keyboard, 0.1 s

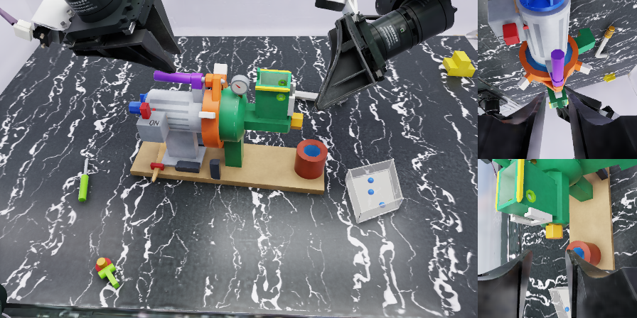R 116 332 421, -89 40 -20, 11 64 76, 41. L -105 260 420, 28 94 20, 14 -25 96, 28. Camera 483, -1 74 67, 100 2 0

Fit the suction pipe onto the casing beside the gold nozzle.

-
